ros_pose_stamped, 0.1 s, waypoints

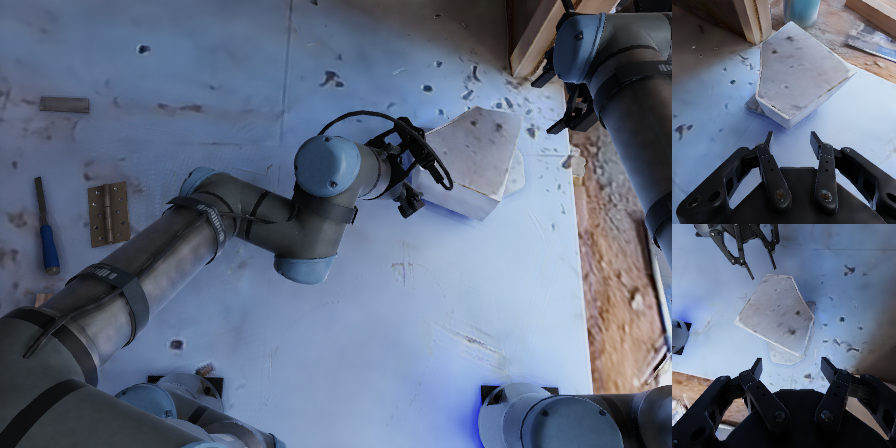R 514 -310 196, -15 38 -91, 98 16 -10, 87. L 405 -90 131, 27 -44 -85, -85 -53 0, 60. Camera 74 16 973, 29 2 -96, 3 -100 -1
right_pose: {position: {x: 0.5143, y: -0.3102, z: 0.1960}, orientation: {x: -0.643, y: -0.737, z: -0.094, w: 0.185}}
right_gripper: {position: 0.0875}
left_pose: {position: {x: 0.4052, y: -0.0897, z: 0.1306}, orientation: {x: 0.842, y: -0.468, z: 0.235, w: 0.132}}
left_gripper: {position: 0.0596}

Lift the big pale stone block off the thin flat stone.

right_pose: {position: {x: 0.5294, y: -0.3124, z: 0.1511}, orientation: {x: -0.547, y: -0.795, z: -0.129, w: 0.227}}
left_pose: {position: {x: 0.4048, y: -0.0904, z: 0.1301}, orientation: {x: 0.842, y: -0.467, z: 0.234, w: 0.131}}
left_gripper: {position: 0.0600}
